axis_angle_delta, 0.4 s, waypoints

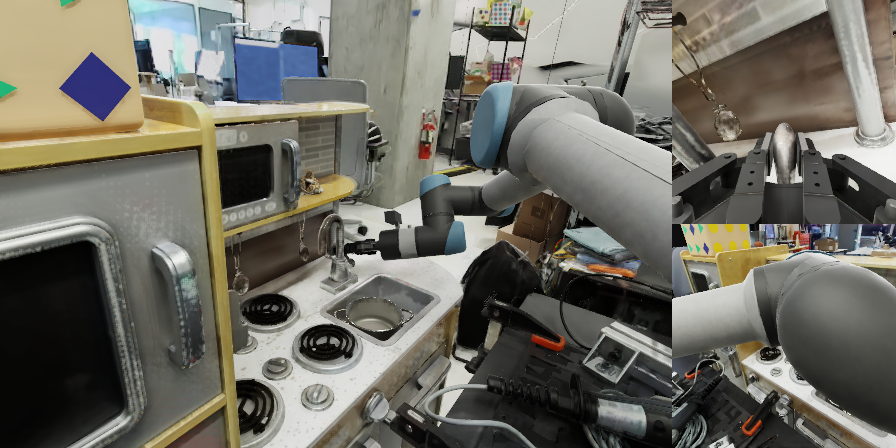R 794 -281 133, 87 42 -27, 30 -87 -40, 20. Camera 229 398 548, 61 -71 -36, -75 -66 4

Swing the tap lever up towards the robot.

position: -1.2 -0.1 1.4; rotation: -0.85 -0.53 0.03 10.7; gripper: 0.0
